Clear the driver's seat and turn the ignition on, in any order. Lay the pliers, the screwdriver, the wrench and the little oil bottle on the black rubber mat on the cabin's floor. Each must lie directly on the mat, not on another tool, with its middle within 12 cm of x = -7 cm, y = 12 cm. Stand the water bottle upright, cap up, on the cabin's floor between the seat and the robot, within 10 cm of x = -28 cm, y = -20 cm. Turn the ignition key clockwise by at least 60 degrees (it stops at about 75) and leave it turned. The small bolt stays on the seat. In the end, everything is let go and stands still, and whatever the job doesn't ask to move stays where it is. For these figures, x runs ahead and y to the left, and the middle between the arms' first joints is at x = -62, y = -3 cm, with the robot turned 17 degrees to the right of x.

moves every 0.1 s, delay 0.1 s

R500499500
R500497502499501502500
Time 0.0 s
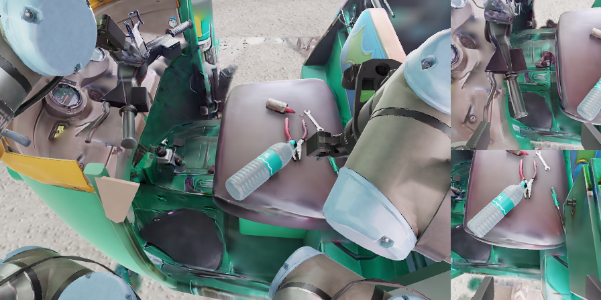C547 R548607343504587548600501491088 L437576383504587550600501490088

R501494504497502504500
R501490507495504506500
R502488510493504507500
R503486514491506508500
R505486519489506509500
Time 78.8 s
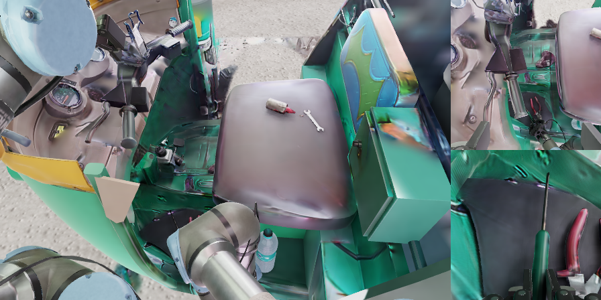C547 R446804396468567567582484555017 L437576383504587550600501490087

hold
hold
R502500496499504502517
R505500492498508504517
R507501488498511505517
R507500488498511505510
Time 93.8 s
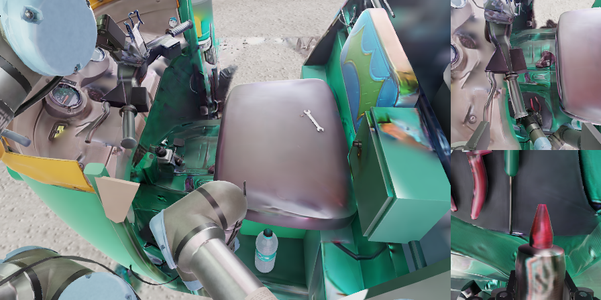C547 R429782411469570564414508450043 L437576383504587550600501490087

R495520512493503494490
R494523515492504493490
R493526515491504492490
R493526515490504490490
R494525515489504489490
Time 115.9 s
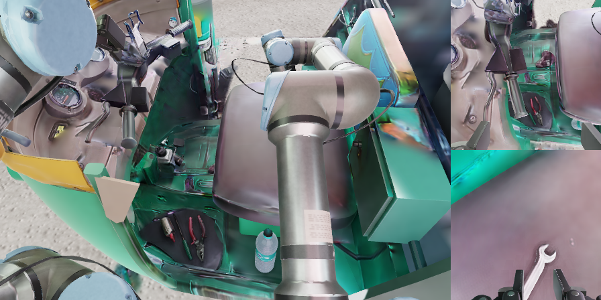C547 R559698462532583455423495437033 L437576383504587550600501490087

R502508498501513496500
R501506498501508497500
R501504499500504499500
R501503499
R501502500
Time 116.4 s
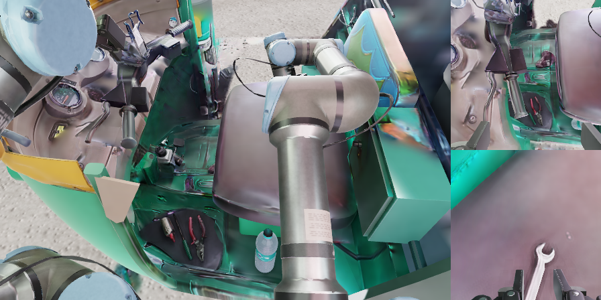C547 R559700461529583452414500449033 L437576383504587550600501490087

R501502499
hold
R501502499
hold
hold
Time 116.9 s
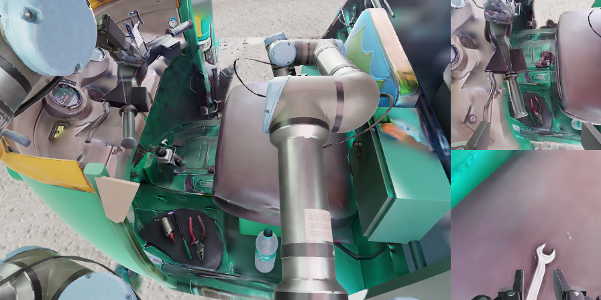C547 R560700461529582451414500449033 L437576383504587550600501490087

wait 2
R500501499
R500502499
R500502498
R501501499
R501501498
R501499499
R500499499
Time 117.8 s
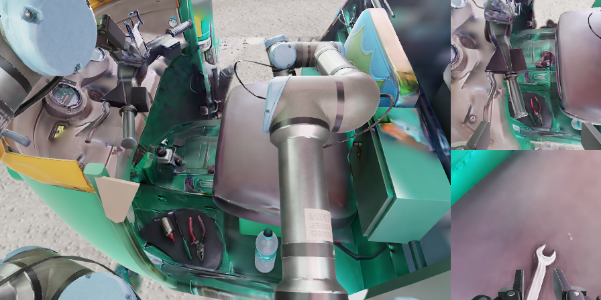C547 R560702460528582451414500449033 L437576383504587550600501490087

R501499499
R501500499
hold
R500499500
R501499499
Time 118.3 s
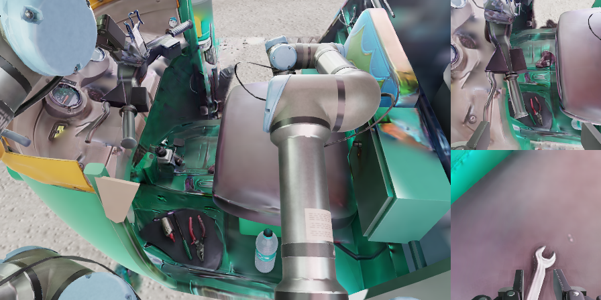C547 R560703459528582451414500449033 L437576383504587550600501490087

hold
R501499499
R501499499
R501500499
R501500499
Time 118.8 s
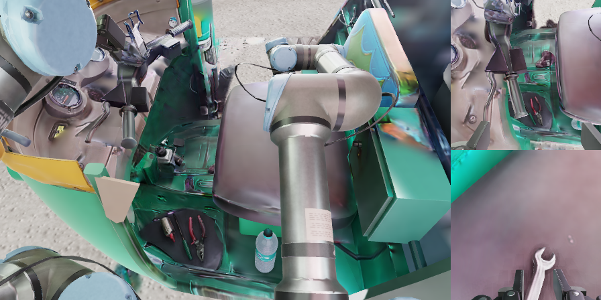C547 R560704458528582451414499449033 L437576383504587550600501490087

R501499499
R501500499
R501499499
R501500500
R501501499
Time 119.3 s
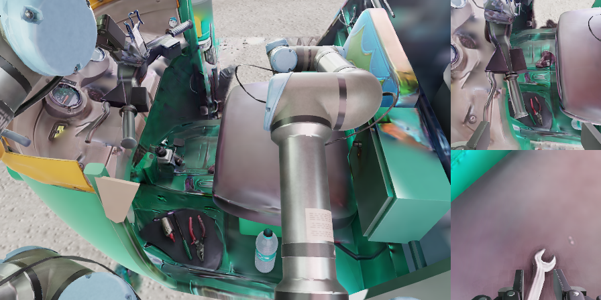C547 R561705458528582451414500449033 L437576383504587550600501490087

R501500500
R500501500
R500500500
R500500501
R500502500
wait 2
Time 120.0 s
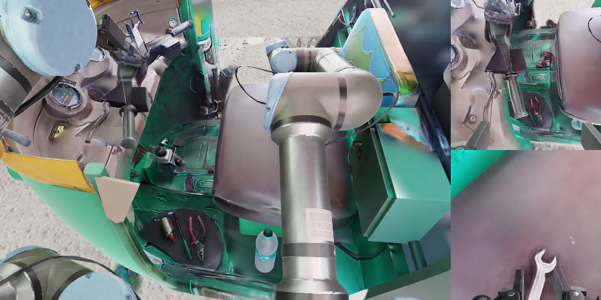C547 R561706458528583451414500449033 L437576383504587550600501490087

R500502500
R500503500
R500503500
R500500500
hold
R500499500
R499498500
R499497499
R499496500
R499497500
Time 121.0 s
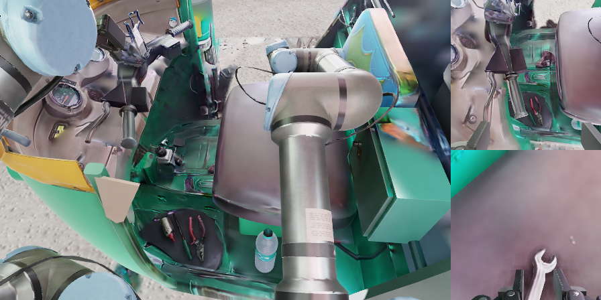C547 R561706457528582451414500449033 L437576383504587550600501490087

R499497501500500500468
R499498500500500500468
R499498500500500500468
R499499500500500500483
R500499501500500500484
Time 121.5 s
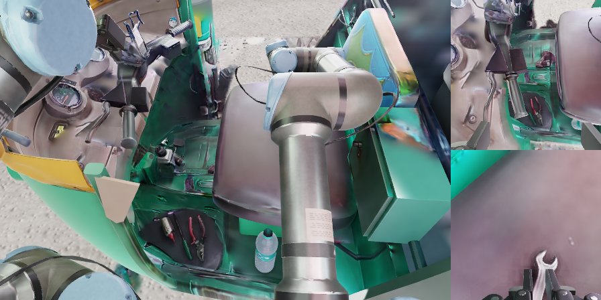C547 R561705457528582451414500449017 L437576383504587550600501490087

R500499501500500500485
R500499501500500500485
R500501499500500500486
R500501499500500500487
R496493501500500500487
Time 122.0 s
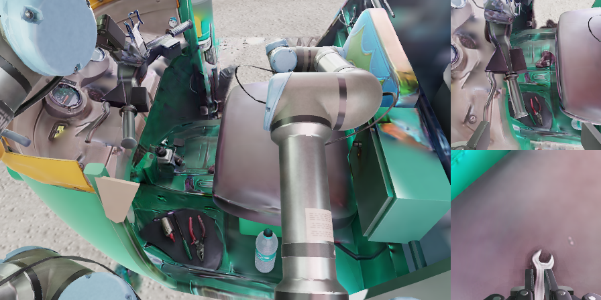C547 R560705457528582451414500449014 L437576383504587550600501490087

R491484502
R486470503
R484461503
R476457500503495500490
R469459497506490501490
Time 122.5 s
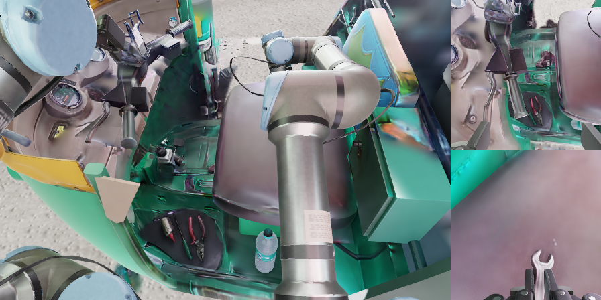C547 R556695458529582451414500449014 L437576383504587550600501490087

R468467493509484501490
R473472493510483501490
R478479492511482500490
R479480492512482500490
R481482492513482500490
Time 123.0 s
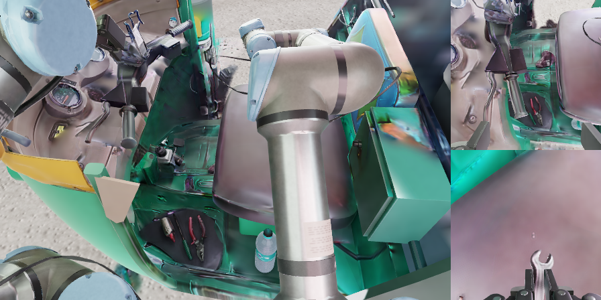C547 R543683455537588471428507430014 L437576383504587550600501490087

R481481493513482501490
R482482493513482500490
R482482493514482500490
R482483492514483499490
R482482492514483500490
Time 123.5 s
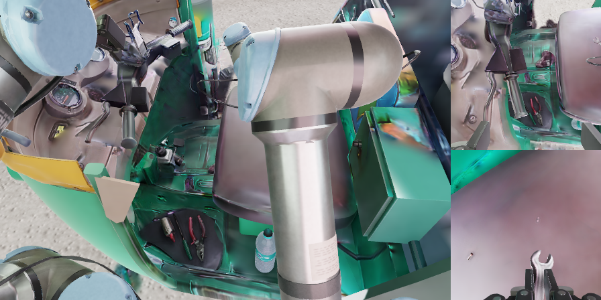C547 R534675451541591501451523416014 L437576383504587550600501490087

R482482492514483499490
R482482492514483499490
R482482491514484499490
R482482491514484499490
R481481490515484499490
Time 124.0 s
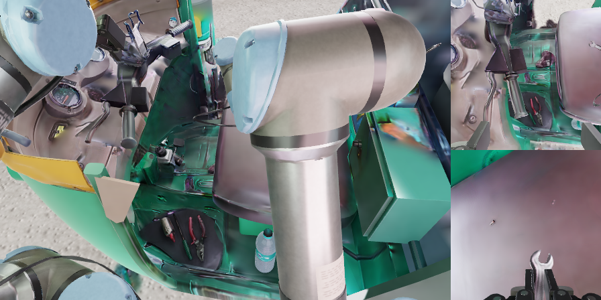C547 R526668447537587532474543413014 L437576383504587550600501490087

R480481491515483498490
R480480490515484498490
R480481490515484498490
R480481489515485498490
R480481489515484497490
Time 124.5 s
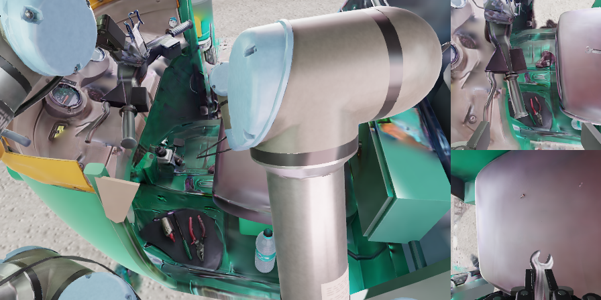C547 R517660443528575560496563422014 L437576383504587550600501490087

R482481489514486497490
R483482489514486497490
R485484490512489498490
R486486491511489498490
R488490493509492498490
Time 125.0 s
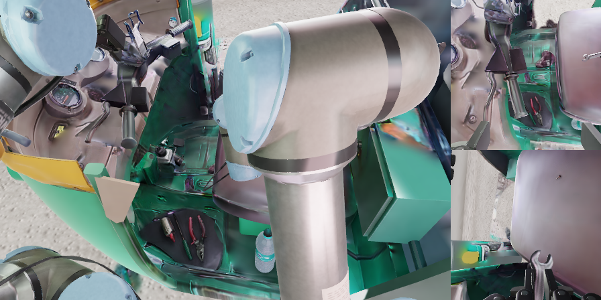C547 R509652438515559579514578439014 L437576383504587550600501490087

R490491494508492498490
R494495496504496499490
R498498498
hold
hold
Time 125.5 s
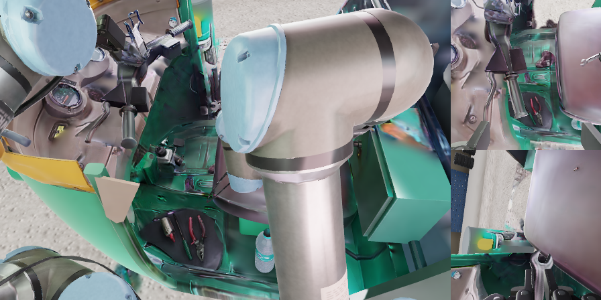C547 R506649436510553584520582446014 L437576383504587550600501490087

hold
R496503501501499499490
R486513502501494497490
R469530501501488493490
R454548498502481490490
R441563491503477488490
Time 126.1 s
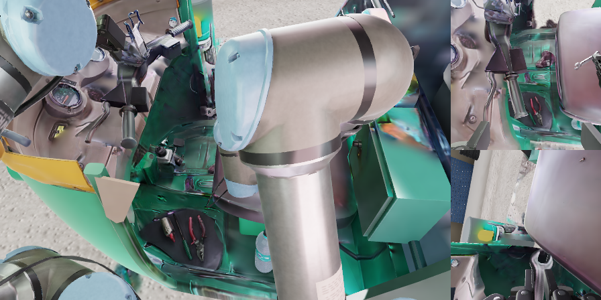C547 R500655436505551586529581450014 L437576383504587550600501490087

R434575482505473486490
R429583470507470484490
R430588456509468482490
R434589442511467482490
R441588430512468482490
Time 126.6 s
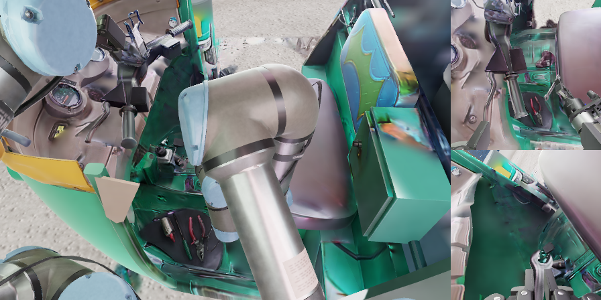C547 R470690424477544587565574480014 L437576383504587550600501490087

R451583422514469484490
R462574418514472485490
R473563419514475487490
R482550427512480489490
R489537442510485492490
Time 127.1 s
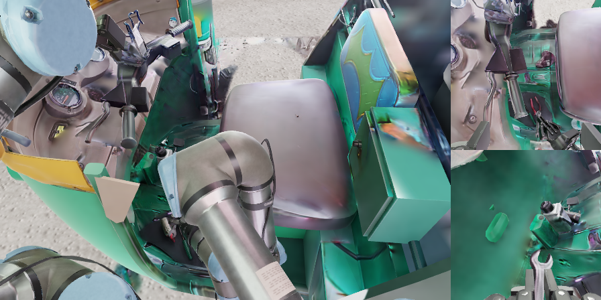C547 R451723389449535579579555527014 L437576383504587550600501490087

R494523463506491495490
R498511483502496498490
R500503495
hold
hold
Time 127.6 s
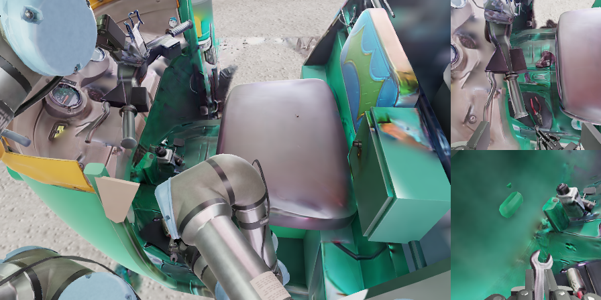C547 R449731377442532575578548540013 L437576383504587550600501490087

hold
R499503501
R495510504500499497490
R491521510500497494490
R486533515500496491490
R482542519500495489490
R478550523500494486490
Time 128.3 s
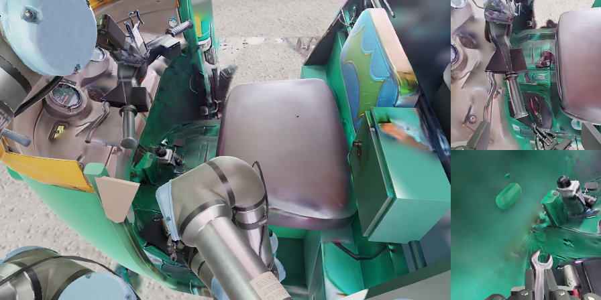C547 R445739381442537573580542542013 L437576383504587550600501490087

R476555525499492483490
R474559527499491482490
R472561527499490482490
R470561528499489481490
R470560527499488481490
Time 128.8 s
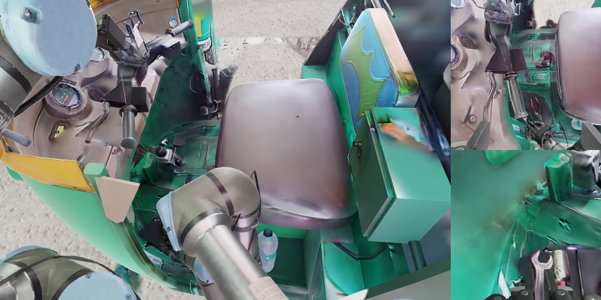C547 R433764393445552565582521553012 L437576383504587550600501490087

R470558526499487480490
R472555523498486481500
R473550521498486482500
R500500500500500500500
R500500500500500500500
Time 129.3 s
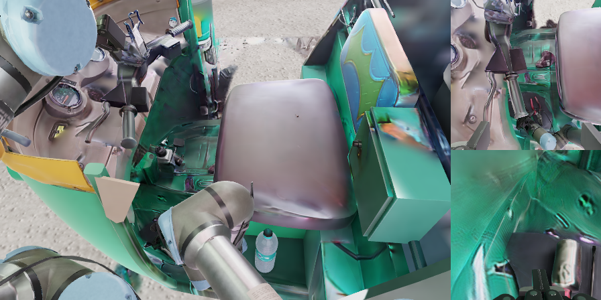C547 R421787404450568554573500568001 L437576383504587550600501490087

R505496497
R492511509500496495500
R501502497
hold
hold
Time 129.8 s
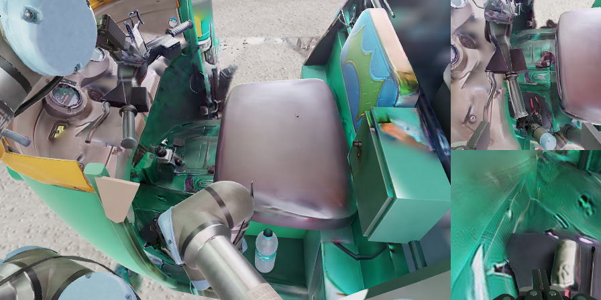C547 R422787404450568554574500567001 L437576383504587550600501490087

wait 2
R503502495498499499540
R507504490497498497540
R510504487496498496540
R510502488496498496540
R507501492497499497532
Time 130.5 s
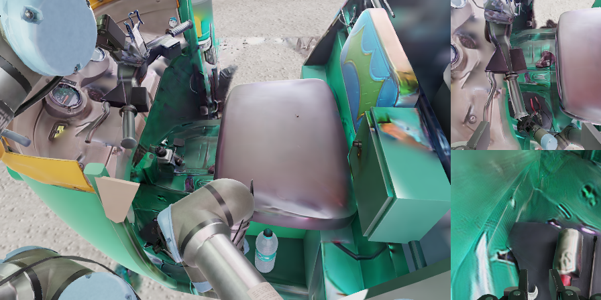C547 R424788400452571551572500569030 L437576383504587550600501490087

R506501492497498497520
R507502491497498497509
R509503488496497496500
R510503489496498496500
R507501492497499497500
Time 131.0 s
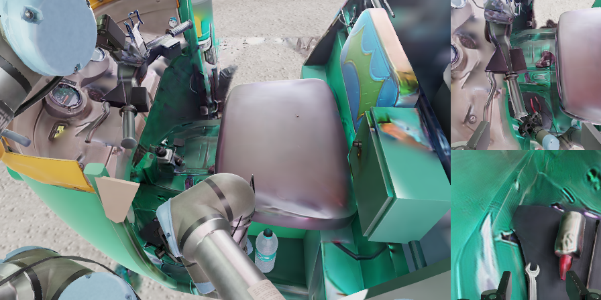C547 R428790395454577545570500571057 L437576383504587550600501490087

R506501493497499498500
R506501493498498498500
R507502491497498497500
R506501492498498497500
R505501493497499497500
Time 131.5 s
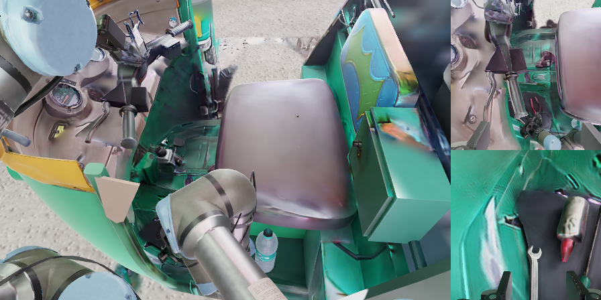C547 R431791391457581541568500573057 L437576383504587550600501490087

R505501494498499498500
R504501496
R504500496499499499500
R503500497499499499500
R504501495498499498500
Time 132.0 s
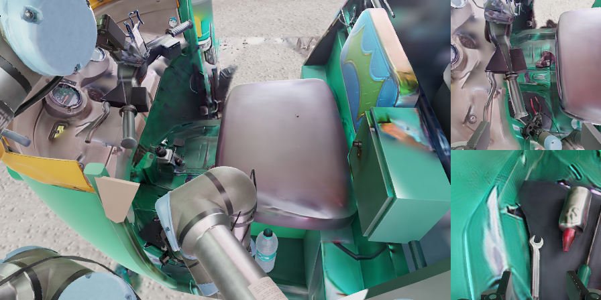C547 R433791388459583538567500574057 L437576383504587550600501490087

R503501497
R503500497498499499500
R502500498
R502500498499499499500
R502500498
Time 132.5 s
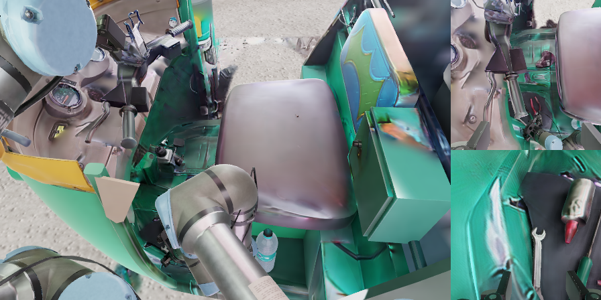C547 R434792386460585535566500575057 L437576383504587550600501490087

R502500498499500499500
R501499498
R501499499499500499500
R501499498
R501500498499499499500
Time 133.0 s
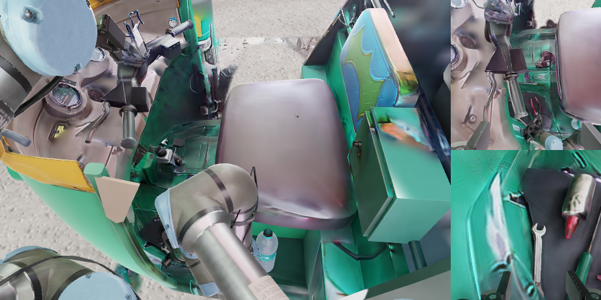C547 R435792385461585534566500575057 L437576383504587550600501490087

R501500498
R501500499
R502499499500500499500
R502499499
R502500499
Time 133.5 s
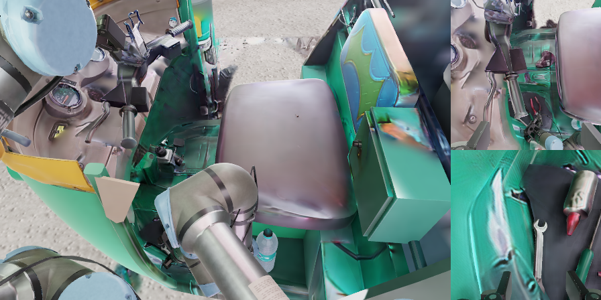C547 R436793384462586533565500576057 L437576383504587550600501490087

R501500499499499500500
hold
hold
hold
hold
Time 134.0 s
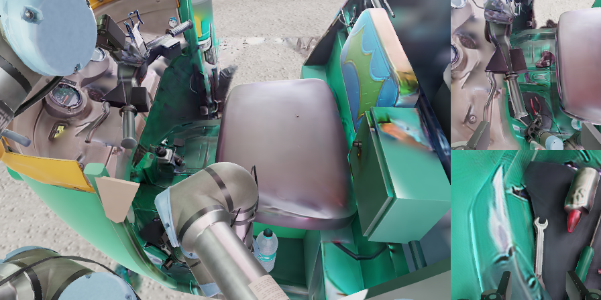C547 R437793384462587532565500576057 L437576383504587550600501490087

R496502505500501500468
R492505509500502500468
R490507511500502500468
R491509509500502500482
R491509509
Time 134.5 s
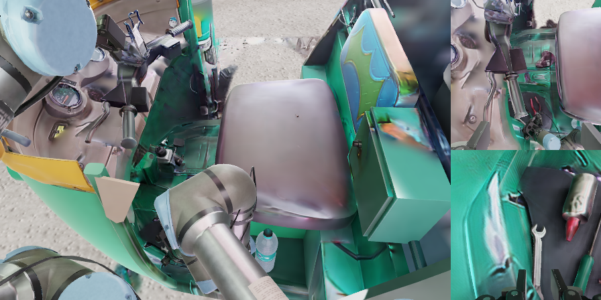C547 R434794387462586533566500575026 L437576383504587550600501490087

R493508506
R494509505500501500500
R494510505
R492512508500502500500
R492512507
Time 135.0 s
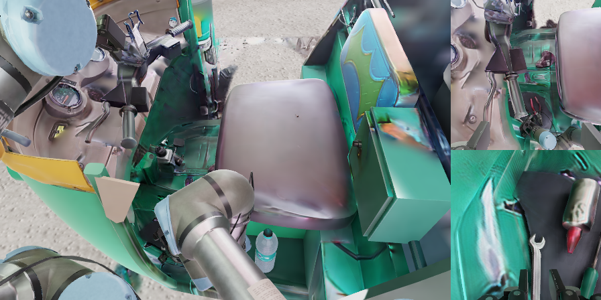C547 R430797391462586534568500574024 L437576383504587550600501490087

R493512507
R495510505500501500500
R496509504
R496509503
R496510503500501500500
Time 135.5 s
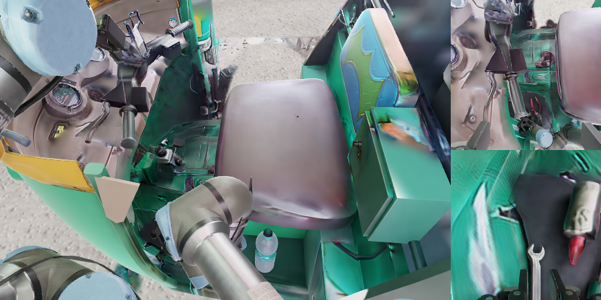C547 R427801395463586535569500572024 L437576383504587550600501490087

R496510503
R497509502
R497508502
R498507501
R498506501500501499500
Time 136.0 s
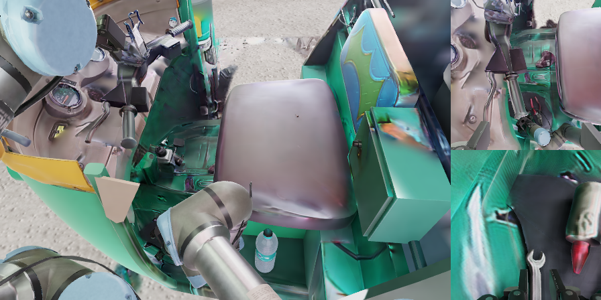C547 R425804397463586536570500572024 L437576383504587550600501490087

R498506501
R498506500
R499506500
R499505499
R499505500
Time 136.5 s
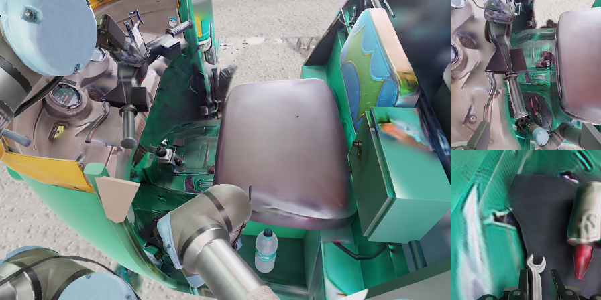C547 R424806398464586536571500571024 L437576383504587550600501490087

R499505500
R499505500
R499504499
R500504499499501500500
R500504499
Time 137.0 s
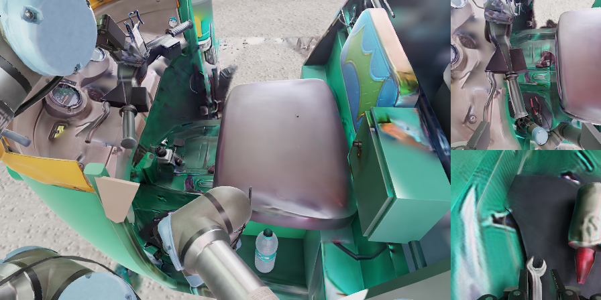C547 R423807398464586536571500571024 L437576383504587550600501490087

R500504500
R499504500
R500505500
R500505499
R500505499
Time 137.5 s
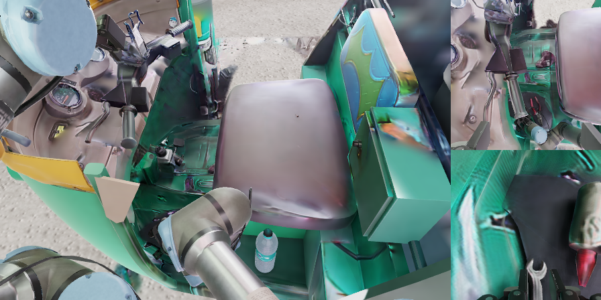C547 R423808399464586536571500570024 L437576383504587550600501490087

R499504499
R500503499
R500502498
R501502498
R501502499
R501502499
R501502499
hold
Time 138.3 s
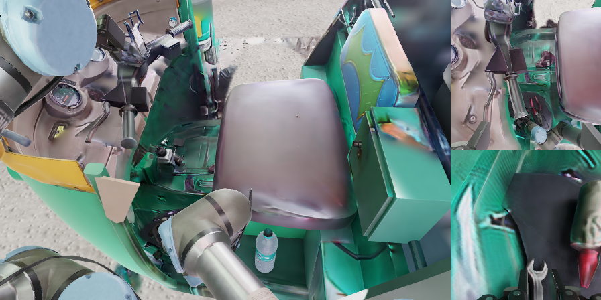C547 R423809399464586536571500570024 L437576383504587550600501490087

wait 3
R501500499500500501500
R501500499500500502500
R502500498
R502500498500500502500
R502500498499501503500
R502500498499501503500
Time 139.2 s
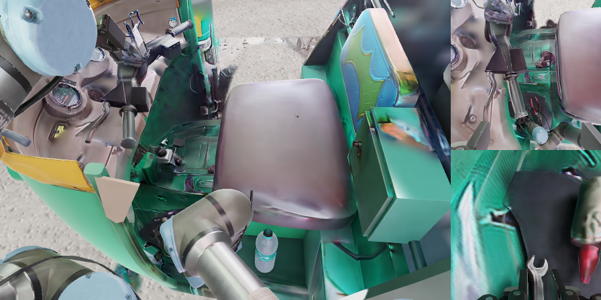C547 R423809398462585536571502570024 L437576383504587550600501490087

R503500498499500503500
R503500498
R502500498500500502500
R502500498499500502500
R502500498499500503500
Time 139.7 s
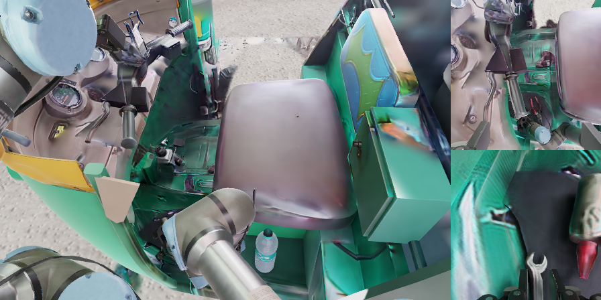C547 R424809398459584535571505570024 L437576383504587550600501490087

R502500498
R501500499499501505500
R500502499498501507500
R500501500499501506500
R499501500
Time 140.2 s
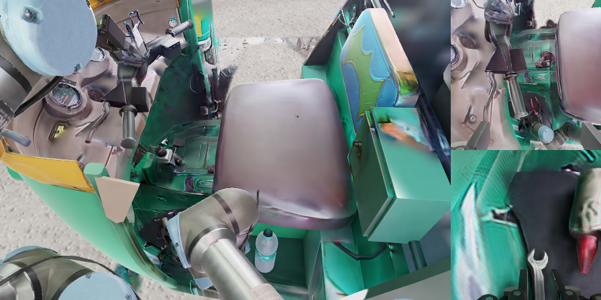C547 R425810397454582534571512569024 L437576383504587550600501490087

R500501500
R500503499
R500502500
R500502500
R500502500
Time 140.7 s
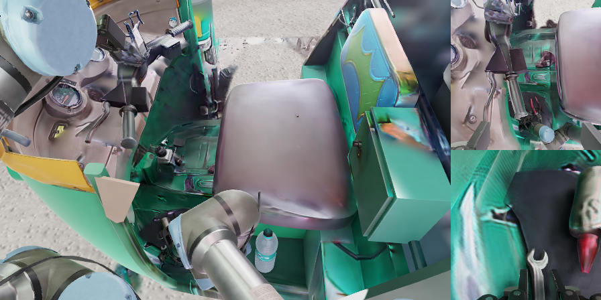C547 R425810397453581534571512569024 L437576383504587550600501490087

R500503499
R500503499
R500503500
R500502500
R500502500
